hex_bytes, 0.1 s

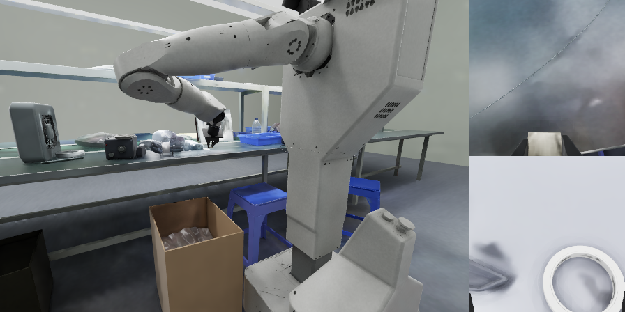R 111 -390 1701, -48 54 69, 82 0 57, 89. L -131 155 1050, -24 82 52, 94 7 32, 19. Camera 206, 0 20 98, 100 0 0

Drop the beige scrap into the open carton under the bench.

80080080080080080000C7D27657D082C7FB7FBEDC
